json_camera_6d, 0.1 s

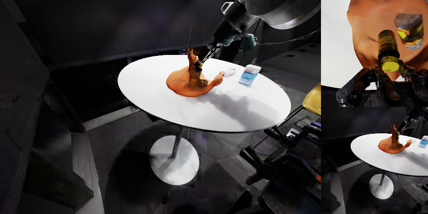R 175 -197 501, -41 46 79, -65 46 -61, 40. Camera 259, 4 -78 -62
{"arm": {"position": [0.175, -0.197, 0.501], "rotation": [0.641, 0.759, -0.114, -0.649, 0.457, -0.609], "gripper": 0.040}}

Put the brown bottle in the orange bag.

{"arm": {"position": [0.176, -0.196, 0.500], "rotation": [0.643, 0.757, -0.115, -0.648, 0.457, -0.609], "gripper": 0.000}}
